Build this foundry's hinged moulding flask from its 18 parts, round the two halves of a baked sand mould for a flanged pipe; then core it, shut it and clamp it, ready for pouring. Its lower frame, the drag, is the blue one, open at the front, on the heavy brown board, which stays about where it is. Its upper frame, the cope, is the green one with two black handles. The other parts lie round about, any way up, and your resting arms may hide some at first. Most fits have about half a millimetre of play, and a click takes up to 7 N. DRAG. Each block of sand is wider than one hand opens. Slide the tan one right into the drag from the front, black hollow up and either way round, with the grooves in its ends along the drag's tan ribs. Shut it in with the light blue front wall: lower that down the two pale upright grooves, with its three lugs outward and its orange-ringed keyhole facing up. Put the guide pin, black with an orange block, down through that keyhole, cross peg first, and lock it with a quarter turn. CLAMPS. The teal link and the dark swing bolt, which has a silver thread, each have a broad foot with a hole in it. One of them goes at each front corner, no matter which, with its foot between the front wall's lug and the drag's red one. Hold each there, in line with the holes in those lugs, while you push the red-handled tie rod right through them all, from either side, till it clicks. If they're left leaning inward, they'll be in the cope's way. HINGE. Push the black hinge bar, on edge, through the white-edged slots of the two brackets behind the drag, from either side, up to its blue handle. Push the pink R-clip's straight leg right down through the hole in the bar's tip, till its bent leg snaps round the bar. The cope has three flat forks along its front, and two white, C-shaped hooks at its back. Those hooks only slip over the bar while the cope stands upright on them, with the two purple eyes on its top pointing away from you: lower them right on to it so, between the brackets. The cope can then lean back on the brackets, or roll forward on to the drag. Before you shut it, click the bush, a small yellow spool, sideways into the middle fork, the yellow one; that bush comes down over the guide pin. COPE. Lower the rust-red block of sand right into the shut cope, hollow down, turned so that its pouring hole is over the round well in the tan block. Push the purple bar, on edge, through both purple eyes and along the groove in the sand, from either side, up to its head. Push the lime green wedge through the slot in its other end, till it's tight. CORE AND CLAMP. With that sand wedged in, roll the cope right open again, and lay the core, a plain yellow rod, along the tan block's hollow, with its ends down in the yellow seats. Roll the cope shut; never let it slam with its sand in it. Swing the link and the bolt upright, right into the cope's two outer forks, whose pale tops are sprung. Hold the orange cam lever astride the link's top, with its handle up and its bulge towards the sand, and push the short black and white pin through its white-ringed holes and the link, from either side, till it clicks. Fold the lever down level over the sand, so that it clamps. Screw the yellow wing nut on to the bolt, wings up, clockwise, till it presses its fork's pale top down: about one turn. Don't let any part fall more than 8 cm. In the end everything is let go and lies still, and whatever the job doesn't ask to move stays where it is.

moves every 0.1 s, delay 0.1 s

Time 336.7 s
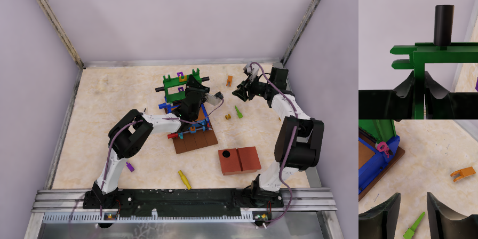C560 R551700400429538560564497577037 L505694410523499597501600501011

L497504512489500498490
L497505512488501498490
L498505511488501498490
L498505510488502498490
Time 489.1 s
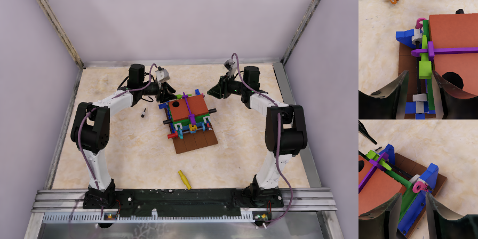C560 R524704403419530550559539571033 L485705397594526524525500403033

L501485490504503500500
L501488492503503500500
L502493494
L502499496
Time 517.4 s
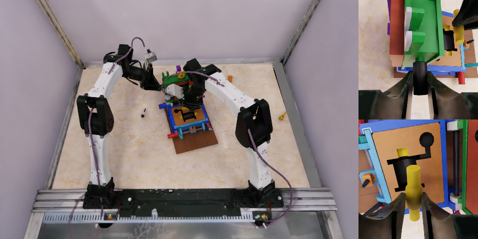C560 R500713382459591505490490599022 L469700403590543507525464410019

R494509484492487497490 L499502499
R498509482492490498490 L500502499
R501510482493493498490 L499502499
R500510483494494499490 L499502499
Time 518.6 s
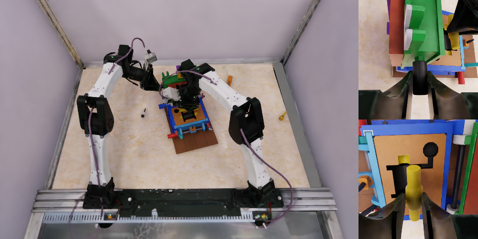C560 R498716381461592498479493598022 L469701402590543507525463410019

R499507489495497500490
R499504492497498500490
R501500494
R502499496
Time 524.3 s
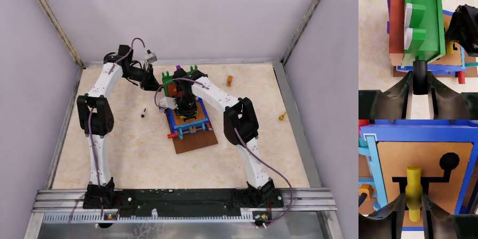C560 R498725378474596496475497597022 L469701402590544507525463410019

R501502500499500499505
R499498500
R498497499
R498497499
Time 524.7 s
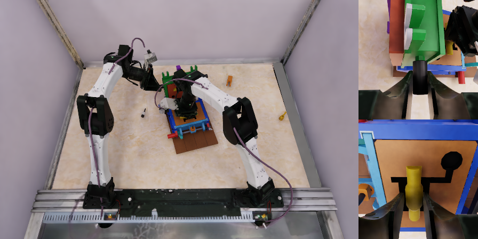C560 R499726378476597496475498597027 L469701402590544507525463410019

R498497500
R500492500
R501486501
R503475501
R504463501
R504464501501500503500
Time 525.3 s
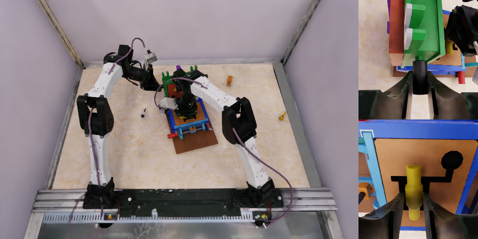C560 R499726379478597495475500597027 L469701402590544507525463410019

R502470499502500503500
R501481496
R500483497501500503500
R499483497501500503500
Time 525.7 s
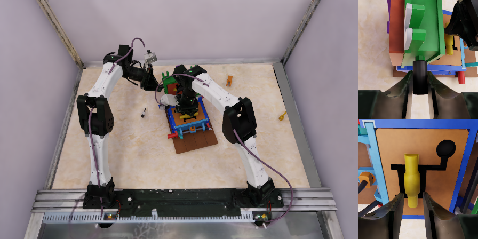C560 R500722379478597495476499597027 L469701402590544507525463410019

R498483498502500504500
R498483499502500504500
R497483500502500504500
R497484499502500504500
R497486500502500504500
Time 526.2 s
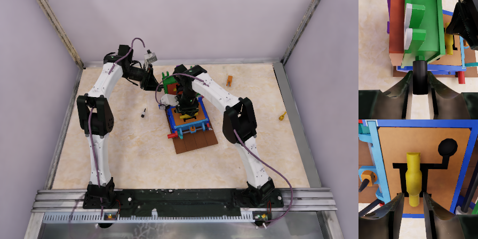C560 R501721379478597495476500597027 L469701402590544507525463410019

R497489501502500503500
R498495501
hold
R499504501
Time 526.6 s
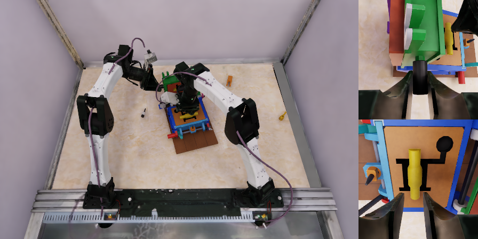C560 R500717379475597497476497597027 L469701402590544507525463410019

R499504501
R499504501
R500504501
R500504500
R500505500
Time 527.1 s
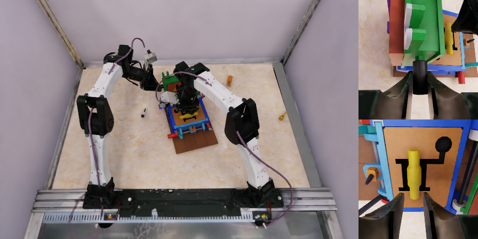C560 R500716379475597497476497597027 L469701402590544507525463410019

R500505500
R500504500
R500504500
R513499498499504504500
R527493497499508509500
R530491496499508511500
R533477499503510515500
R528467502507510519500
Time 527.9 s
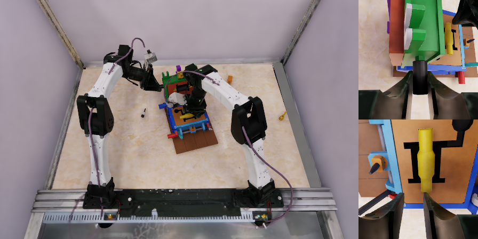C560 R509719377472596493484502599027 L469701402590544507525463410019

R520473498506508517500
R523475498505508517500
R525478499505509518500
R521484497503507516500
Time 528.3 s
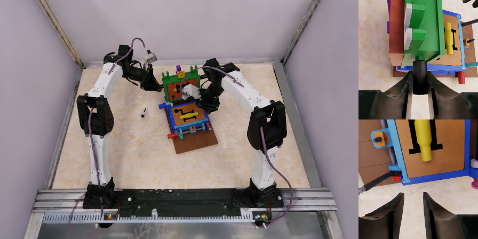C560 R519711377458591500495497600027 L469701402590544507525463410019

R526481496503508516500
R526477497505508518500
R521481495504506516500
R524480495504507516500
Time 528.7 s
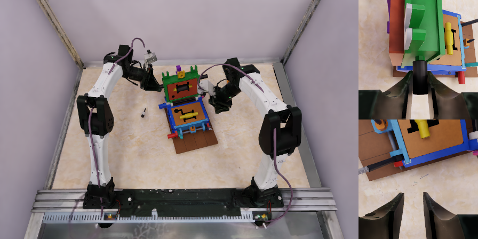C560 R530708376447585506507498600027 L469701402590544507525463410019

R521480496504506516500
R520483493503506515500
R512487494503504512500
R508487493502502510500
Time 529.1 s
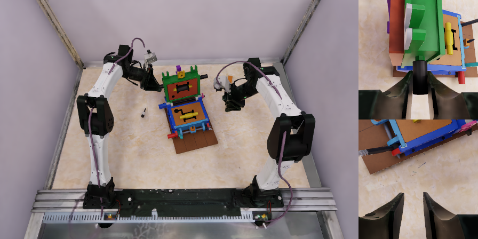C560 R539703377438577513517497598027 L469701402590544507525463410019

R505488492502501510500
R507490491501501509500
R509490491501502508500
R506491489500502508500
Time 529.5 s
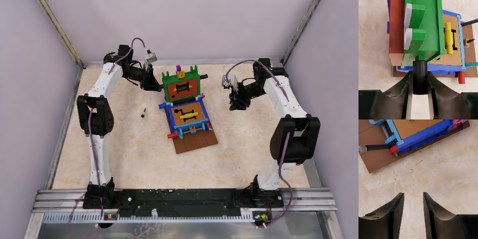C560 R543701377434573517521496598027 L469701402590544507525463410019

R502492489500501507500
R502492489500501507500
R502492489500501507500
R502493489500501506500
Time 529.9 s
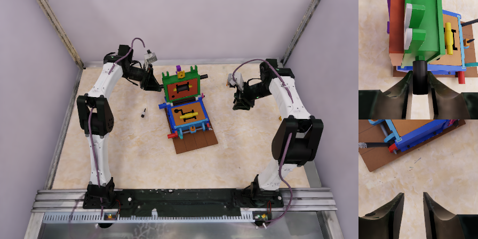C560 R547699377431570520524497597027 L469701402590544507525463410019

R499494489499500505500
R497495490499499504500
R495496491499499504500
R495496492500499503500
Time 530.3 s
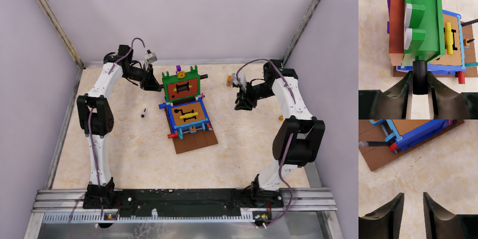C560 R548699376430568520525498597027 L469701402590544507525463410019

R496496493500499503500
R496496493500499503500
R496497493
R497497494
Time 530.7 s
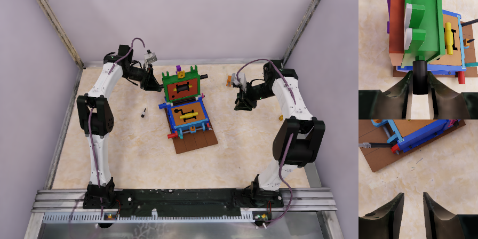C560 R547698375429567519524498597027 L469701402590544507525463410019

R498499496
R500500499
hold
hold
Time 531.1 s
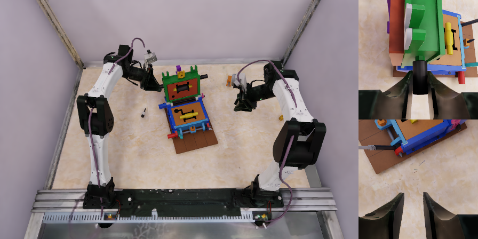C560 R546697374428566519524498597027 L469701402590544507525463410019

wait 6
L502498495506500501500
L503497489511500503500
L504495485517500504500
L507490486521500505500
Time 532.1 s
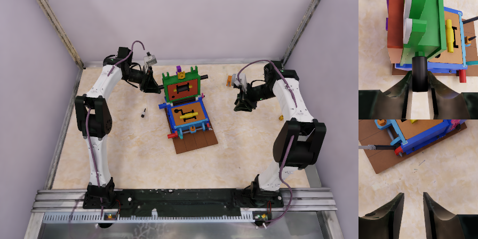C560 R547697374428566519524498597027 L468702399589545510526469409019

L509491486522501505500
L508493489522501504500
L507496493521500504500
L506497497520500503500
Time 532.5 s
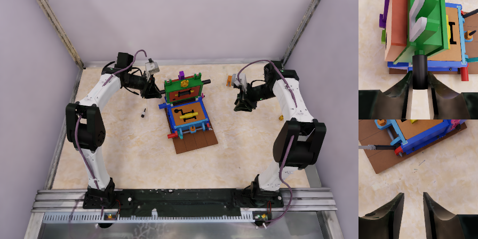C560 R547697374428566519524498597027 L470700392586548516527484405019

L505496501519500503500
L504496506515500502500
L503497507515500502500
L502502505514500503500
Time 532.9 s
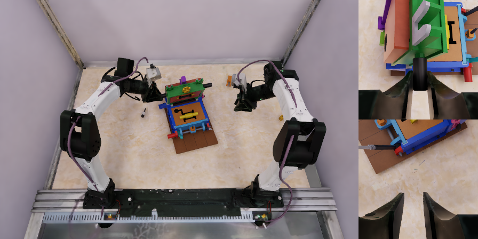C560 R547697374427566519524498597027 L471699389586547522526497404019

L501507501513499504500
L502505500513499504500
L502503504511499503500
L501501508509499502500
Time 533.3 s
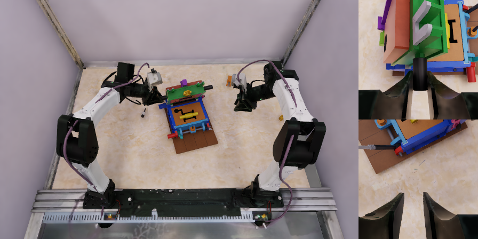C560 R547697374427566519524499597027 L472700386585546525526505404019

L500501512508499502500
L499502512506499502500
L499503511506499502500
L498503510505499502500
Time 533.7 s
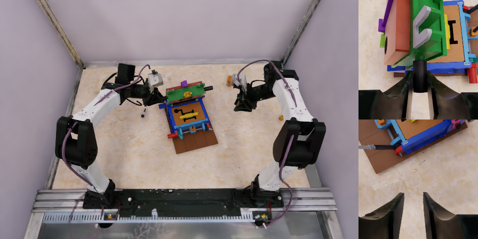C560 R547697374427566519524499597027 L473699386585546527526508404019

L499503509504499502500
L499504506
L500504503
L500505501
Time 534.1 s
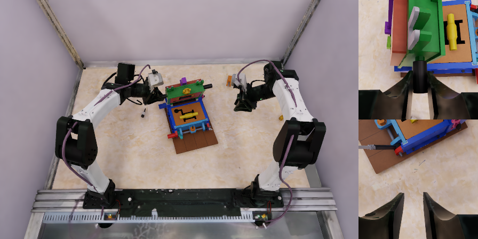C560 R547697374427566519524499597027 L472699388584546530526514405019

L500505500
L500505499
L500505499
L501504499
L501504499
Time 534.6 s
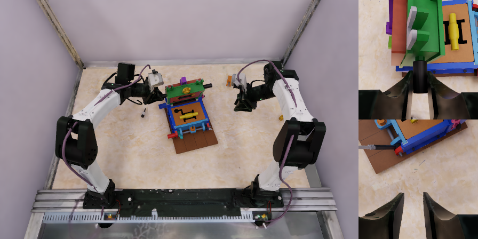C560 R547697374427566519524499597027 L472699389584546530526514405019

L501502499
hold
hold
hold
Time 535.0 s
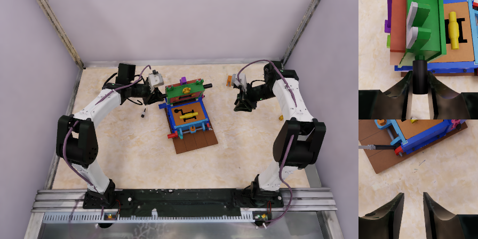C560 R547697374427566519524499597027 L472700389583546530526513404019

hold
hold
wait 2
L500498500
L500498500
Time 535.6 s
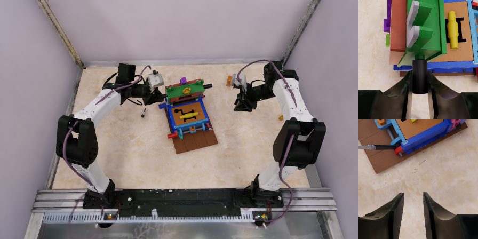C560 R547697374427566519524499597027 L472701388583547529526513404019

L500497501
L503499495507500501500
L505501489514500502500
L506504483520500504500
L506502480525500505500
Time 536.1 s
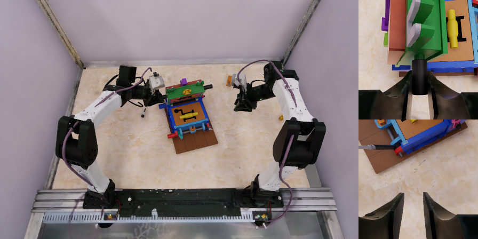C560 R547697374427566519524499597027 L473703386583547530526515405019

L505496487530500505500
L502493496534498505500
L500492502536497504500
L499488506538497504500
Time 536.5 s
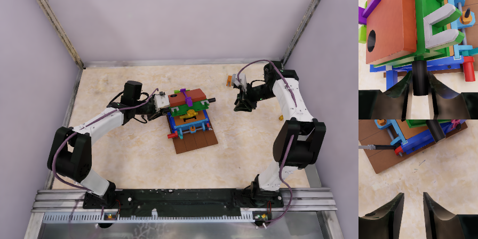C560 R547697374427566519524499597027 L476711374581549533520531407019

L500485509539497503500
L500483509540497503500
L500483509541497502500
L500482508541497502500
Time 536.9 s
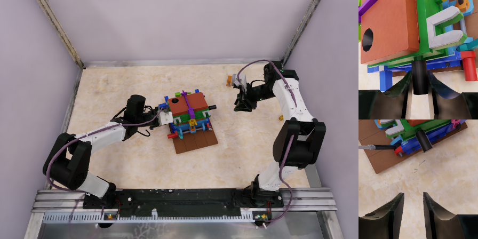C560 R547697374427566519524499597027 L477717370579546541516549414019

L500481509541497501500
L500480509541497501500
L500475512534497499500
L499479511530497499500
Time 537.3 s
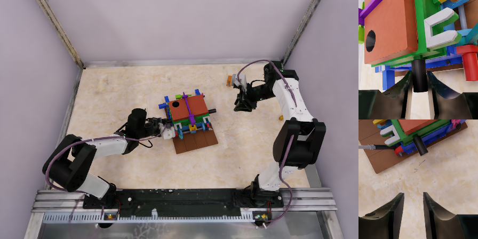C560 R547697374428566519524499597027 L477721368577538552513570430019

L500483509526497499500
L500486508526498499500
L499488506524498500500
L498488505519498499500
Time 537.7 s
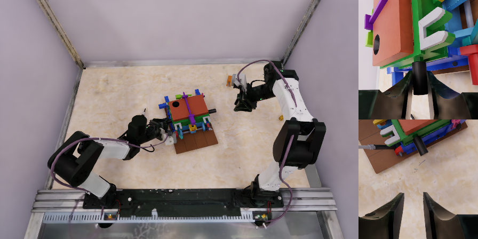C560 R547697374428566519524499597027 L478721369576530558511581443019

L497490503517498499500
L497492501516498500500
L497493501514498499500
L496495499514498500500
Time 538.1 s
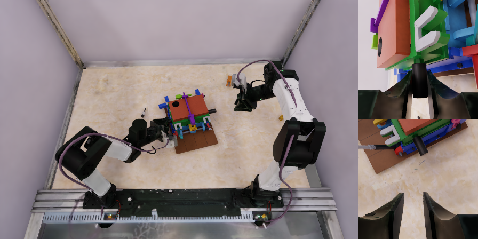C560 R547697374428566519524499597027 L478721370576524560510587453019

L496498498514498500500
L495498498512497501500
L495498497508498500500
L494498496505498501500
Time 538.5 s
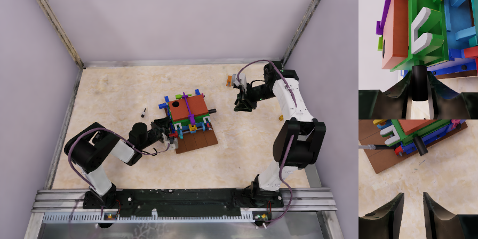C560 R547697374428566519524499597027 L479722371576518563510592462019

L494498496503498500500
L494498496503498500500
L494498497503498500500
L495499497
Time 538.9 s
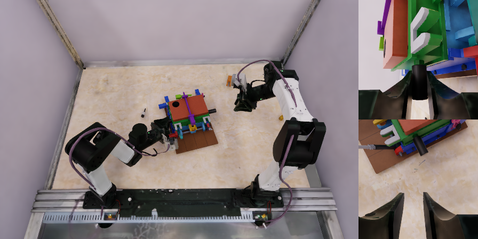C560 R547697374428566519524499597027 L478721370576517563510593463019

L497499499
hold
hold
hold
